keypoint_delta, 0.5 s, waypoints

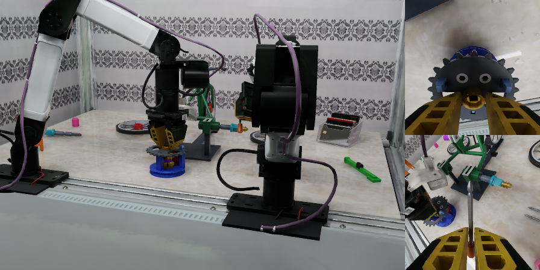R 97 244 1065, -46 58 67, 89 33 33, 4. L -85 326 1093, -1 100 -1, 84 0 -55, 24. Camera 398, 0 27 96, 100 -1 0

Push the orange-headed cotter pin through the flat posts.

R500500500504501502496498499 L500504500480499514521499488
